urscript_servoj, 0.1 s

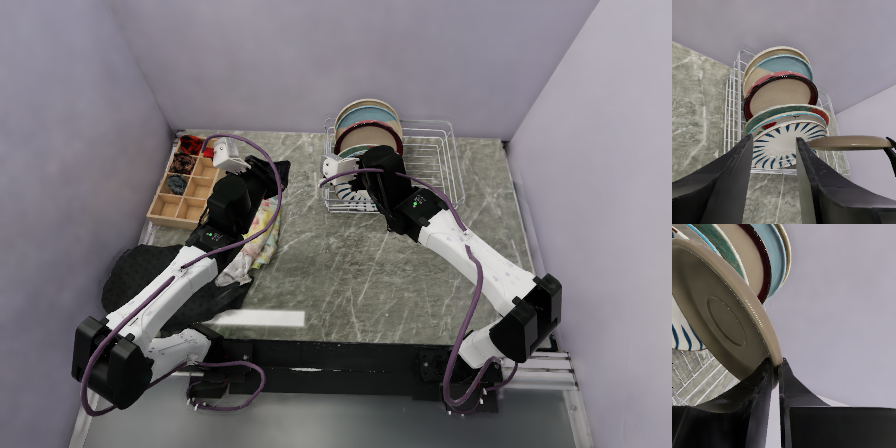R joints 41 90 83 -21 23 -70, 404 -76 329, 88 25 -39, 42 -4 91, 8. L joints -26 67 50 12 -14 -43, 373 145 318, 98 -20 -8, -10 -73 67, 35. Camera -126 11 985, 47 0 -88, 3 -100 2
servoj([0.7139, 1.5661, 1.4573, -0.3607, 0.4088, -1.2224]) # right
rq_move(230) # right
servoj([-0.4557, 1.1720, 0.8695, 0.2132, -0.2452, -0.7523]) # left
rq_move(151) # left

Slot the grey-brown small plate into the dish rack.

servoj([0.7199, 1.5576, 1.4344, -0.3851, 0.4337, -1.2409]) # right
rq_move(255) # right
servoj([-0.4301, 1.1965, 0.8811, 0.0743, -0.3223, -0.7197]) # left
rq_move(149) # left
